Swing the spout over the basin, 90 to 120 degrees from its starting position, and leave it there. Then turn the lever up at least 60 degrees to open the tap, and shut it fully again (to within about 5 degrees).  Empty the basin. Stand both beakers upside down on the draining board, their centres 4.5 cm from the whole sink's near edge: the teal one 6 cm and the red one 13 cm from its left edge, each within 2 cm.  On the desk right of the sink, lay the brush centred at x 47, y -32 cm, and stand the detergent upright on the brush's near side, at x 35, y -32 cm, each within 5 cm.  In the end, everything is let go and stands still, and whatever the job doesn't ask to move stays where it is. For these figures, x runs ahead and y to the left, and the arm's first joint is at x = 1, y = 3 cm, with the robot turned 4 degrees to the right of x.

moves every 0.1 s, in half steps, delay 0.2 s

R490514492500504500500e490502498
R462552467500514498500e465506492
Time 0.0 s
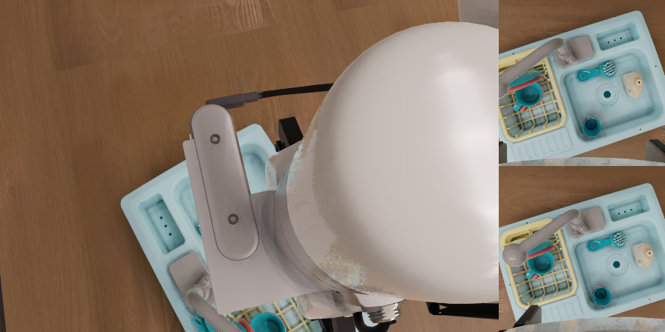C578 R510608253496600499479500598089e612569272

R438600437501524494500e436512486
R432640416500528490500e417520478
R442652408500526490500e416526473
R458638419502522492500e428526474
R479594446501514494500e452520483
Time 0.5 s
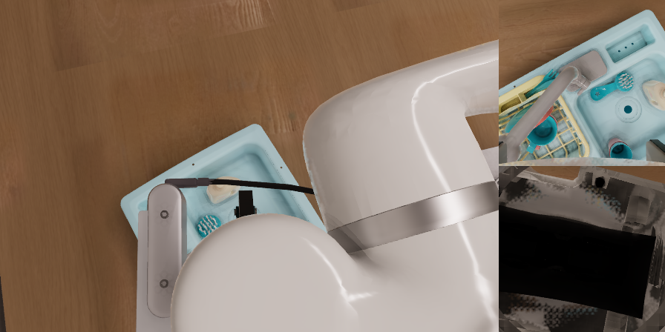C578 R495632238497600499503501600089e601571270

R496540479501504496500e479510493
R499508496
hold
hold
hold
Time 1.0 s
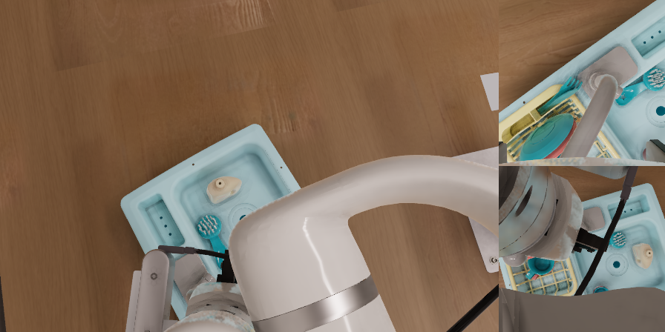C578 R493644231500600500509500600089e593574267

R500508500500500500465
R500518500500500500465
R505524505500494498474
R510524512500488498491
R512518519500486500500
R513512523500484500500
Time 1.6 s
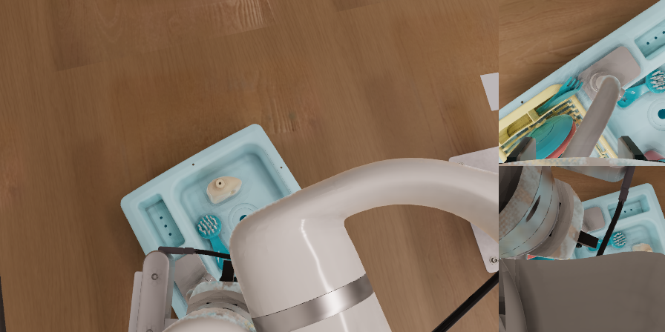C578 R493648232500600500504500600055e594574267

R511506525500482500500
R509502526500482500500
R506498528500482500500
R504498529500482500500
R500498529500482500500
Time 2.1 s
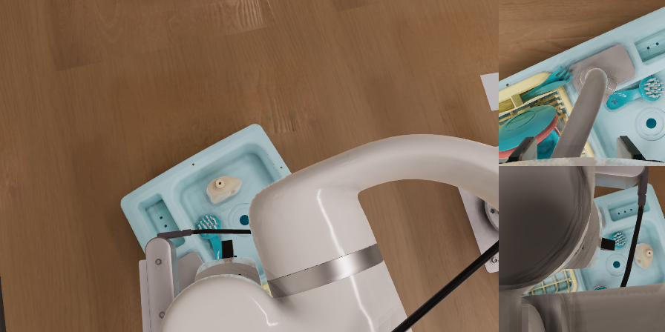C578 R495650238500600500486500599054e597572269

R496498528500482500500
R494498527498482500500
R492500527498482500500
R488500528500482500500
R486500526500482500500
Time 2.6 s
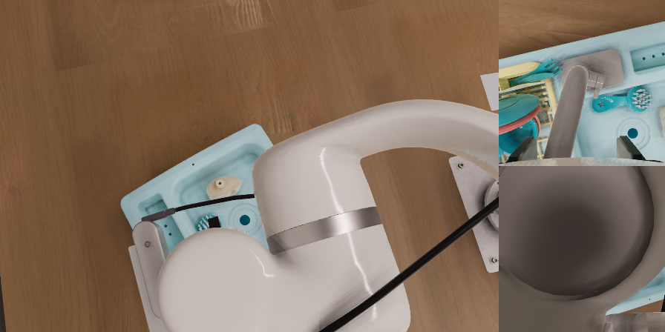C578 R494650246500600500467501594054e597572271

R483500523500482500500
R481500522500482500500
R479500520500482500500
R477500520500482500500
R485500511500490500500
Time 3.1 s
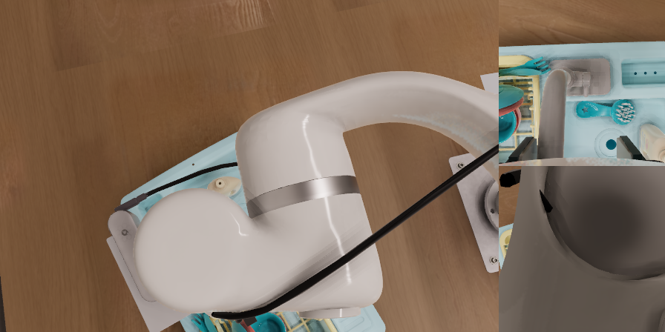C578 R490649251501600500450501586054e594573271

R486502509500490500500
R482500508500484500500
R484500507500490500500
R487500505500492500500
R487500503500490500500
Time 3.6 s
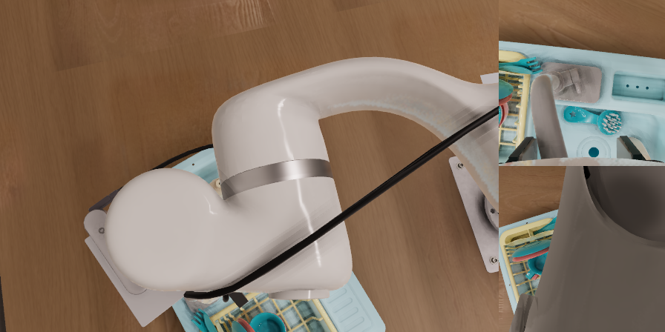C578 R486649254501600500440501580054e591575272

R491490502
R500480500
R502474498
R505472497
R503470497
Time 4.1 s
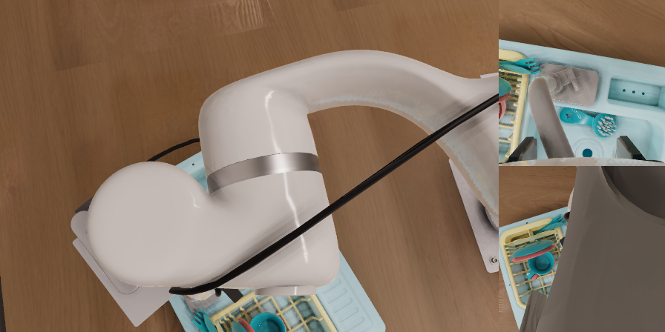C578 R485647254501600500436501577054e590575272

R500468498
R498480498
R498492498
hold
hold
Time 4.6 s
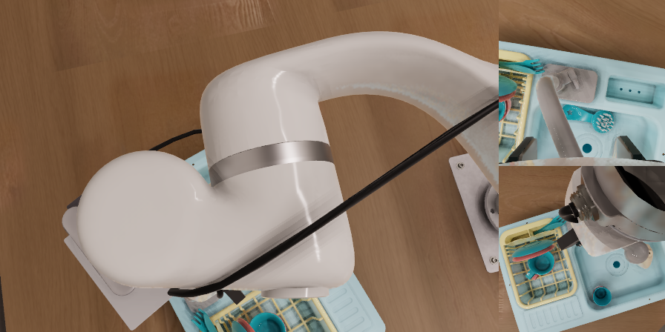C578 R485641254501600500436500577054e590575272

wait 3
R499500504497506497500e496502501
R497504514488520489500e480510508
R492508529476534480500e459522520
R483508539467546474500e442532530
R478500546461550471500e436542539
R477492548459546471500e435548545
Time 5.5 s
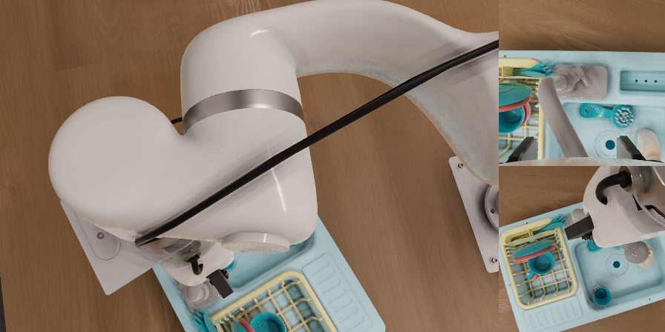C578 R485641257512597481457523588054e584579276

R476486552461542473500e440552548
R477482550464534478500e451550547
R482486545473524484500e462544541
R489496532486514491500e478528526
R495500513495504497500e490514510
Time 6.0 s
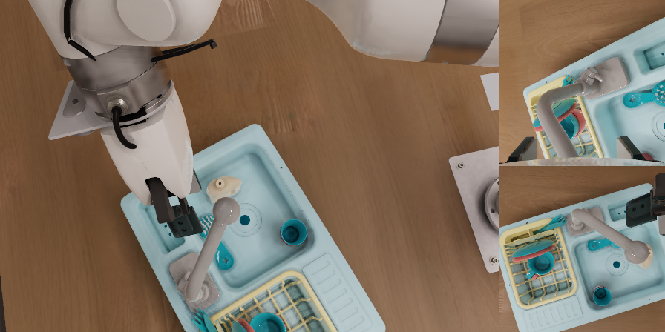C578 R481636266521579443497559581054e572589285

R497502503
hold
hold
hold
hold
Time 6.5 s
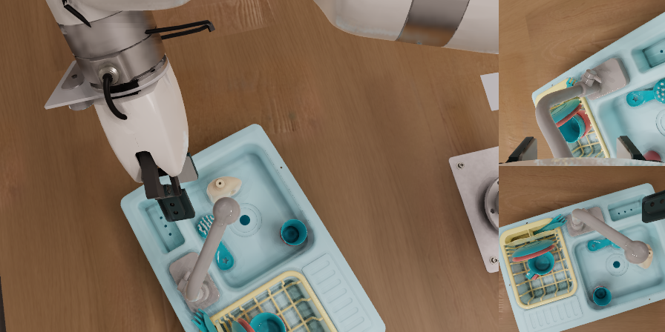C578 R481636268521578440499561579054e568592287

R493520486497504497500e497502497
R478570450484512490500e489510494
R474628414473520482500e478520487
R482666404473526476500e475526482
R498660418477526473500e477524483
R511614451486518479500e484518488
R510552484496508489500e495506495
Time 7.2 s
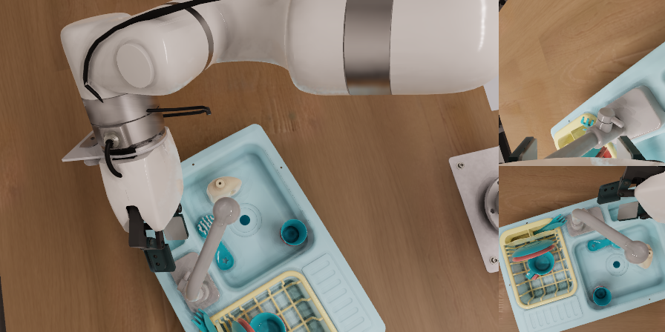C578 R474665249516561422522575563054e565595285

R502510498
hold
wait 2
R495506493
R490514488
R494520480
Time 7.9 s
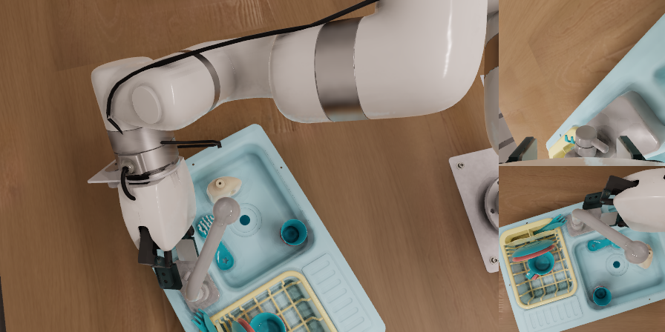C578 R474672247516559421528574561054e563598284

R495522478
R500514482
R503510486
R502496492
R501484496
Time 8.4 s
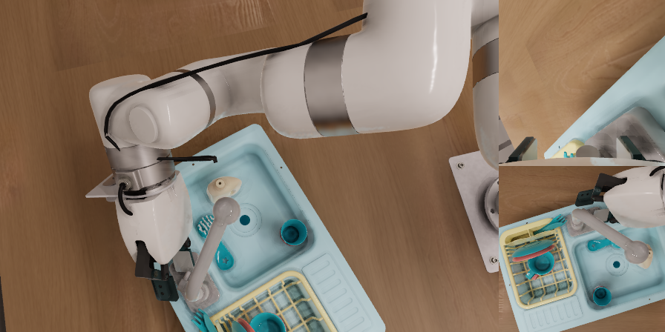C578 R473676242516559421528574561054e562599283

R498478498
R498478498
R497480495
R495482493
R496486489
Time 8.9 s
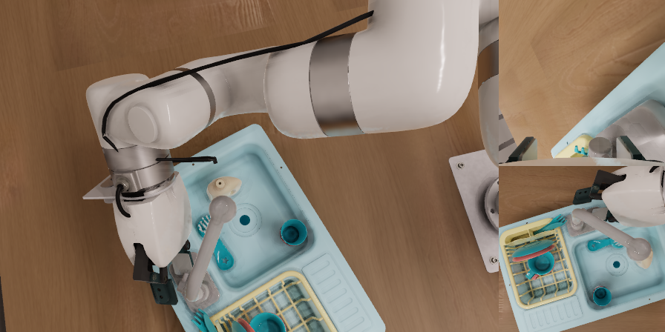C578 R473671242516559421528574561054e563598282

R496490489
R498494491
R499496496
R499494504
R500488510
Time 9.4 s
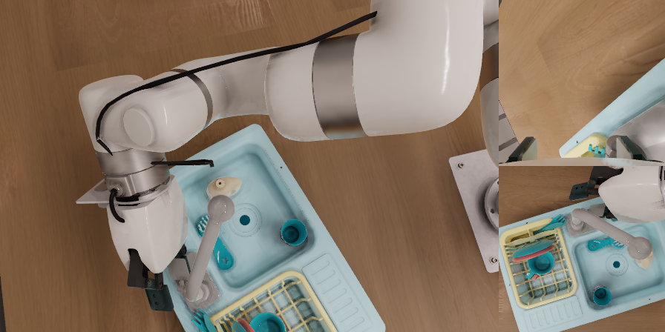C578 R472669240516559421528574561054e563598282

R505484515
R510482519
R508488512
R501498506
hold
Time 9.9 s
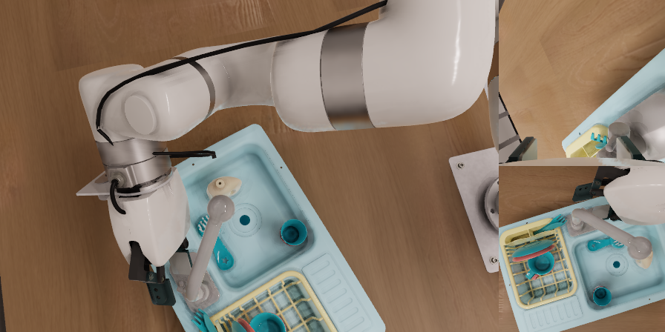C578 R474666242516559421528574561054e564597283

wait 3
R493494494
R487488487
R488490487
R490496481
R487500477
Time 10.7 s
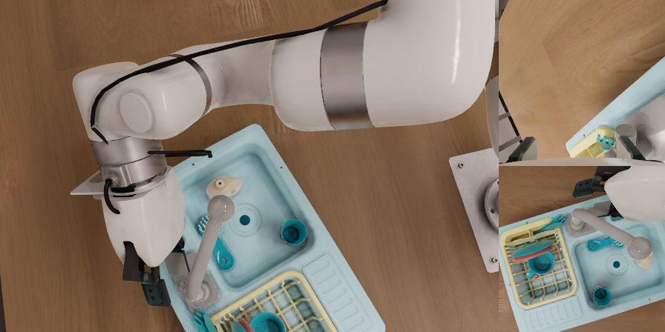C578 R472664241516559421528574561054e563597282

R493506474
R501512478
R503512488
R503510495
R505510505
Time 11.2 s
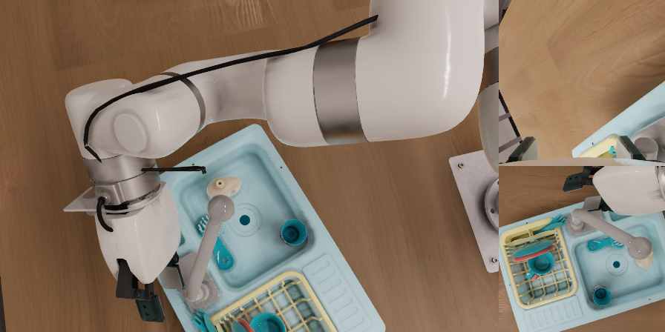C578 R470666236516559421528574561054e562598281

R508510512
R509512516
R507512516
R505510513
R503512513
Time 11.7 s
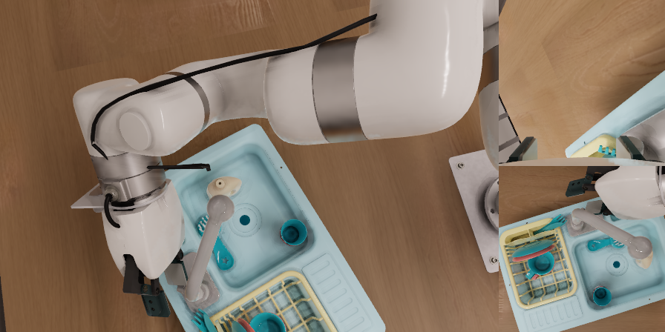C578 R472668239516559421528574561054e563598281

R504512509
R503514507
R502510502
R502506502
R503496507
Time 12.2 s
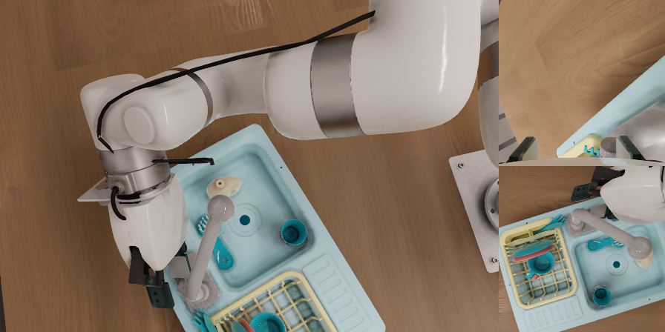C578 R472671241516559421528574561054e563598282

R501488513
R504482519
R506478520
R508478520
R508480518
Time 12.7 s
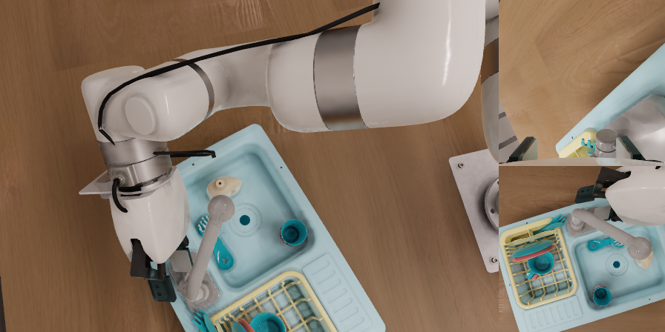C578 R474668244516559421528574561054e563597283

R505488513
R501494504
hold
hold
R500498508503500505500e508490500
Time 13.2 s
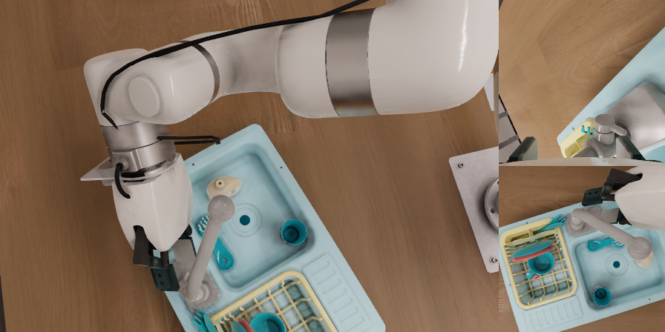C578 R475666246516559421528574561054e567594284

R501496533513500517500e525470499
R502488564526498532500e549446499
R510476592535494545500e574430498
R519464609542490550500e593422494
R530456613546488551500e605426490
R536450608547484549500e607436487
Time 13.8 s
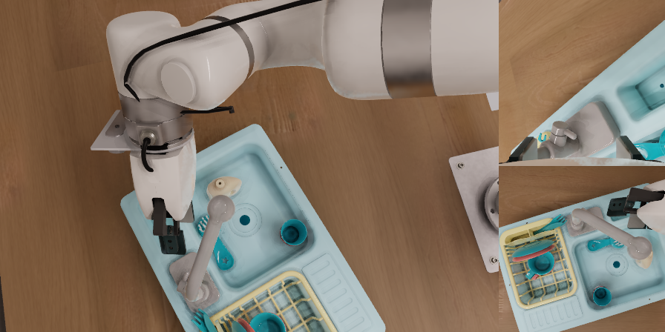C578 R476664266497580440501560580054e578584283

R541452595542482540500e600450485
R536458571534486530500e581466487
R524472542521492517500e553480491
R512488511507496506500e524492495
R504498499
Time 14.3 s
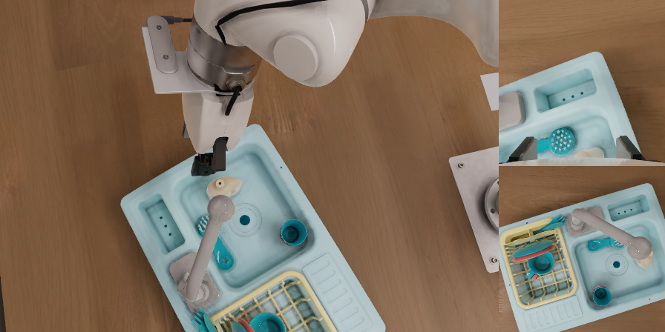C578 R483654288474591469474525593054e598572281

hold
hold
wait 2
R502506498502500502500e507498497
R511522494505498507500e518494494
R527542490508496512500e531490488
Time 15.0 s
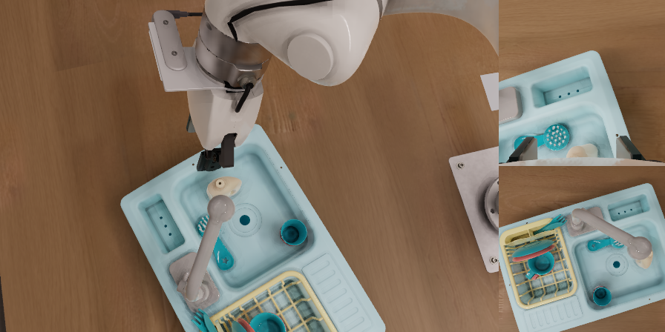C578 R484654288473591469473523593054e602571280

R542556487511496515500e542490487
R553562491513496513500e544490487
R555554494512496509500e539492490
R540536494509496504500e526496493
R519514496e513498497
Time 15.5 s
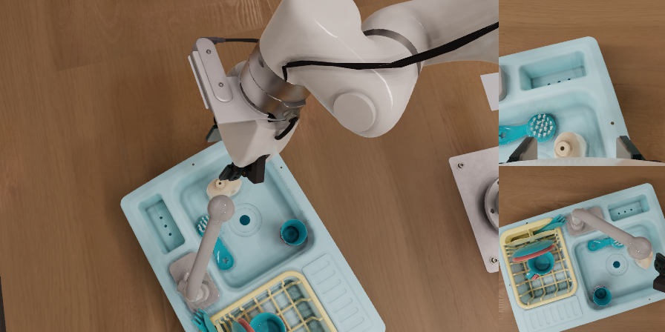C578 R492667287462590478468509594054e609569278

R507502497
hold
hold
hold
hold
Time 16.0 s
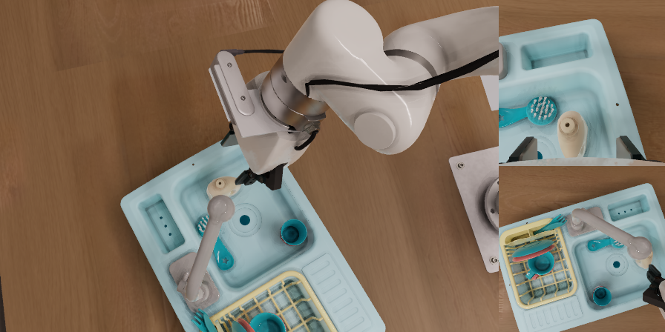C578 R495668287462590479467507594054e609569277

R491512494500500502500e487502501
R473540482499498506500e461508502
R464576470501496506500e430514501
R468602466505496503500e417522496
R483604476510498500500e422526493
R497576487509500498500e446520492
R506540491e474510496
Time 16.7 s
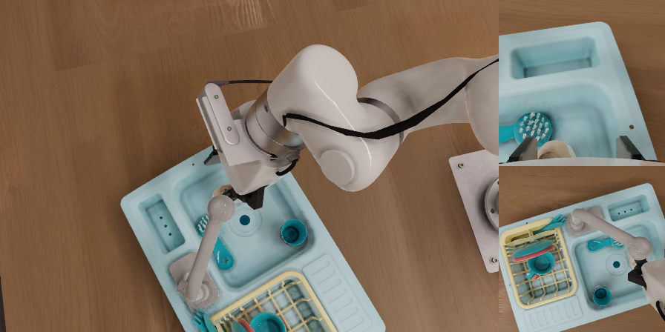C578 R487684282455588483465501594054e599572277

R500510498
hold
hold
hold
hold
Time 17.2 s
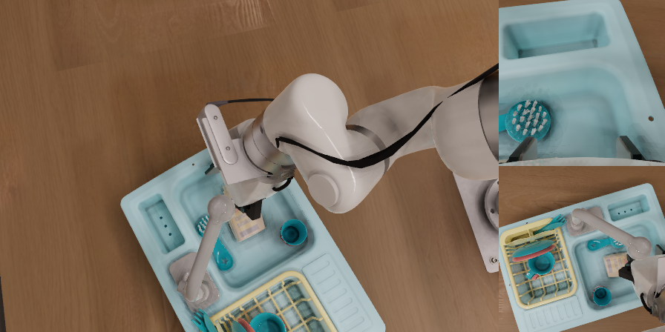C578 R487689281457589484465500594054e593573276

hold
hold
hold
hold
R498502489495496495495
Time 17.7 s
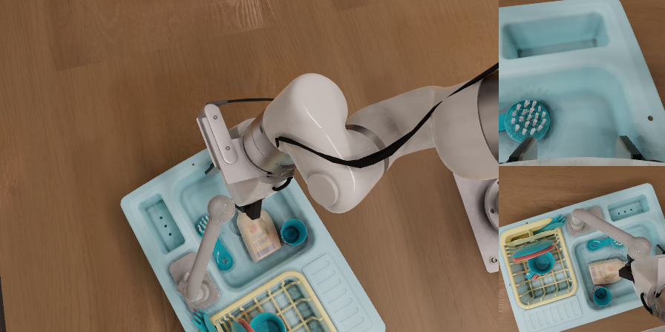C578 R487689281457589484465500594054e593574276

R495506478490492488495
R488506479488492487500
R488506479488492487500
R492504490495496493500
R493504492495496495500
R496506483492492490500
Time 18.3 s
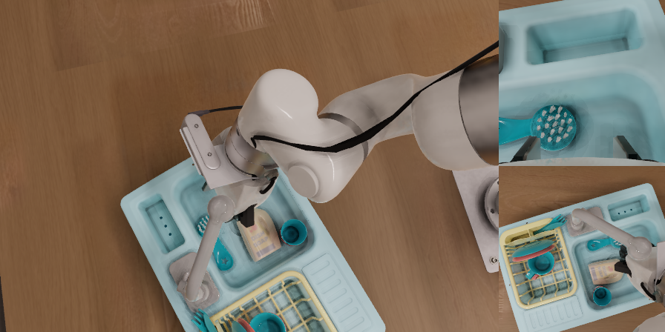C578 R485691275467591473459512591050e589575276

R493504486494494490500
R492504488495496493500
R494506490495496495500
R494506490495496495500
R494506490497498495500
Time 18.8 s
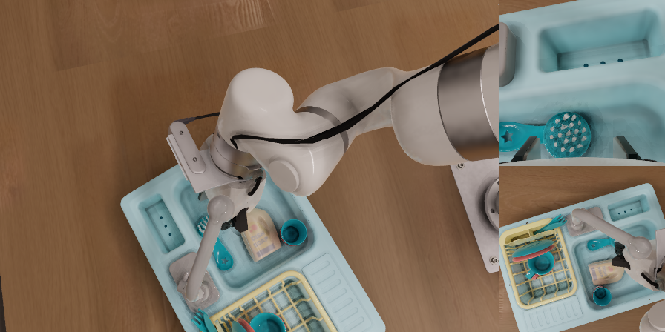C578 R485692271476591466456521587050e586577277

R496506491497498495500
R498508491
R497508495498498498500
R497508493
R497506495
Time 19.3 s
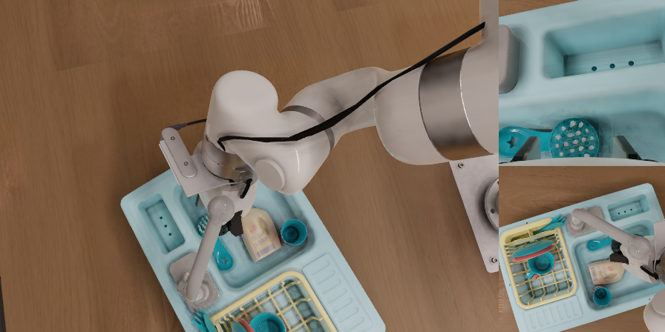C578 R484694269480591463455525586050e583579277

R499506496498498498500
R499504496
R498504498
R498506498
R499506496
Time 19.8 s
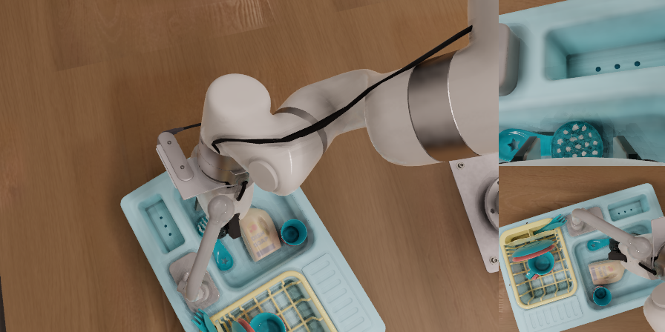C578 R483695268482591462454526585050e581580277

R499506496
R499506496
R499506496
R501506496
R499506496
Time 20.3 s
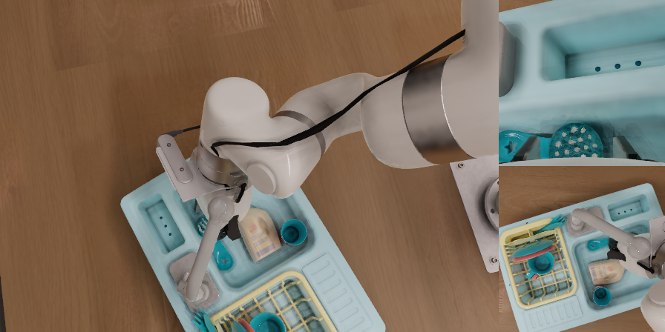C578 R483697268482591462455526585050e580581277

R499506496
R501504496
hold
hold
hold
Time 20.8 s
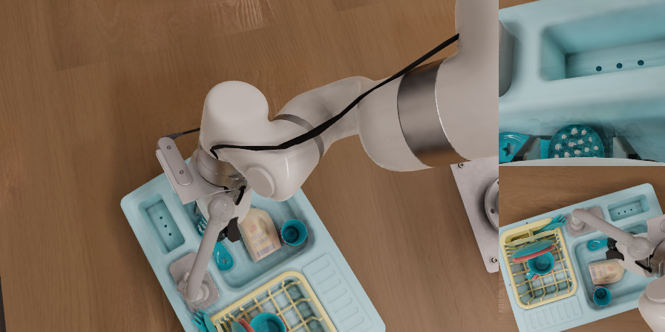C578 R483698267482591462454526585050e580581277

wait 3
R500500500500500500460
R500500500500500500460
R500500500500500500461
R500500500500500500474
R500500500500500500474
R500500500500500500474
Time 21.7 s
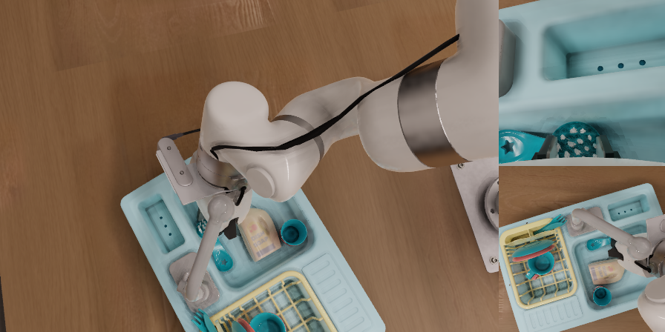C578 R483698267482591462454526585026e580581278

R494488509e503498505
R483458531498498502490e507496514
R469418565495498505490e517490524
R464386599497500505490e526486532
R475368624e531486535
R489364633503504505490e534486534
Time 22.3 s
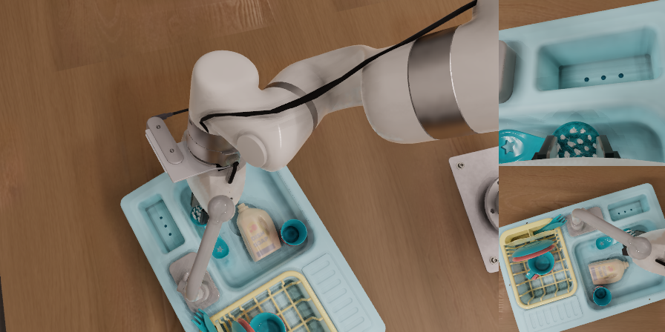C578 R480685277484590459452529583026e583580281

R505374626505504503490e533486528
R514396603506504501490e526490520
R512434568e518494512
R502472529e507498506
R501494506
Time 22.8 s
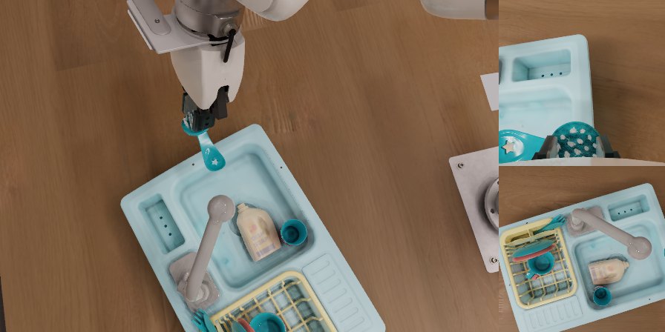C578 R482657305482591462454526585026e589577288

hold
hold
hold
R497512512e492506507
R493546540502494500490e473520521
R492594574502486498490e448542542
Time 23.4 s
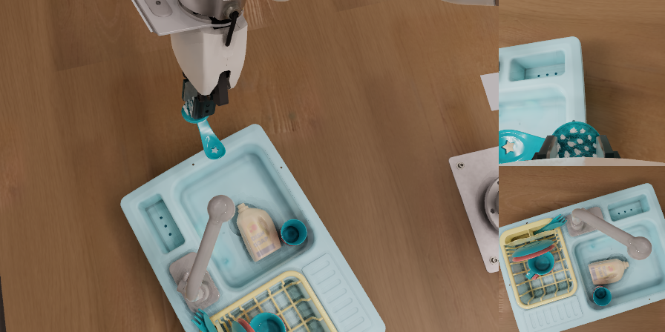C578 R481657306482591462453526585026e587579290

R499634600501482496490e432562559
R508660612499482496490e429580570
R521670611499482496490e439588575
R532662597497484497490e452588569
R534634571495488497490e467576556
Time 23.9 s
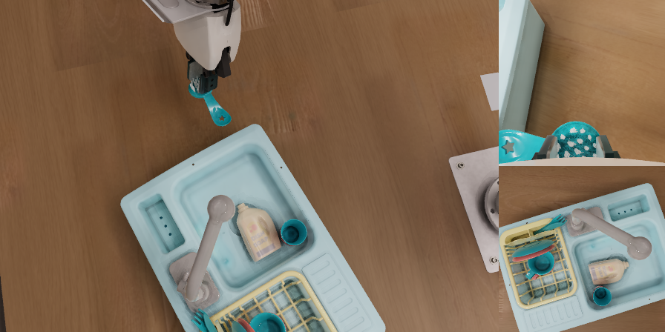C578 R482689331489592462438524575026e576591301

R526586542497494497490e482550535
R509536516e493520515
R500508502
hold
hold
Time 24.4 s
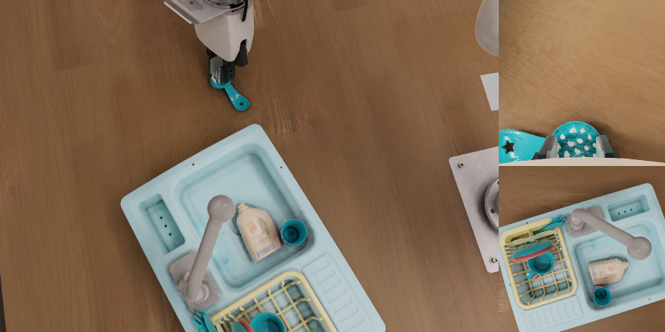C578 R487708340492591459434526570026e570603311

hold
R500500500500500500540
R500500500500500500540
R500500500500500500540
R500500500500500500522
R500500500500500500509
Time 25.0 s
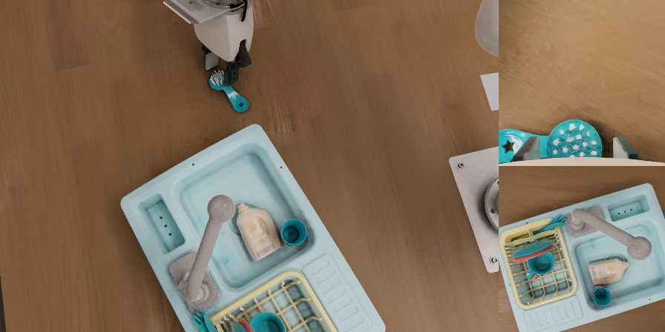C578 R487708340492591459434526570063e570603311

hold
hold
hold
R501494496500494502500e500498498
R503476486497482503500e503494497
R503452476494468507500e504488493
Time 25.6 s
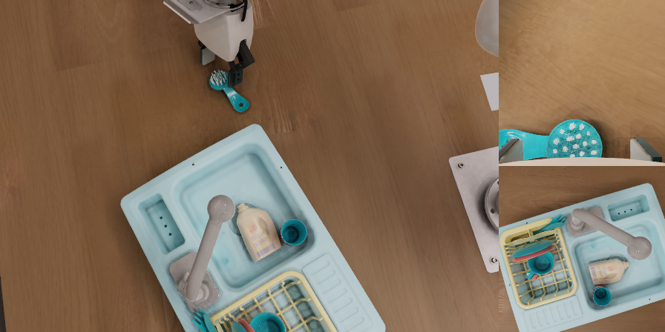C578 R487708340492591458432526569072e571602310

R501432469493456513500e506482489
R505422466493450515500e509480488
R510420465493450515500e509478488
R511426470493454515500e509480488
R509438475494464511500e506486489
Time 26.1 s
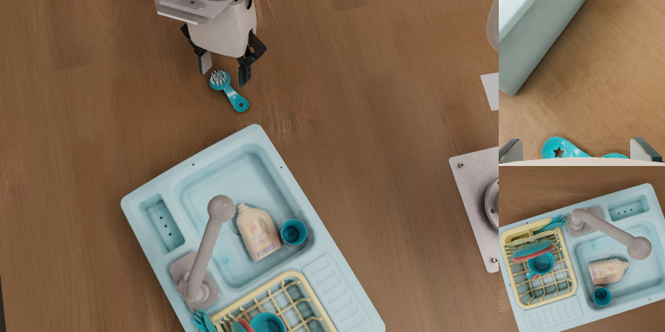C578 R490692331503587450408522533072e572599309

R505460487497480505500e504492493
R500484498499492504500e503496497
hold
hold
hold
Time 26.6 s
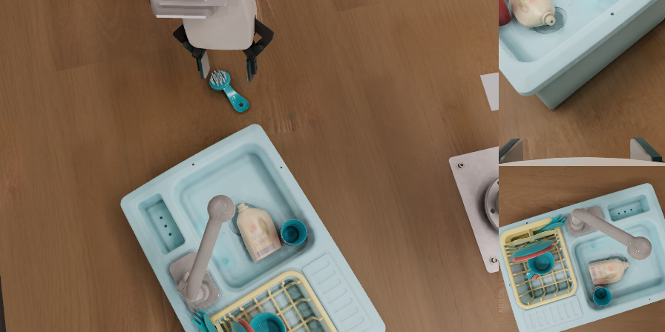C578 R492683328507585448403518515072e573596305

hold
R497498469500490502500e499492487
R493496394496466509500e497476456
R497494309491442514500e498458424
R518494268486430515500e508452410
R538496291487436513500e516456418
R536496363492458508500e516468446
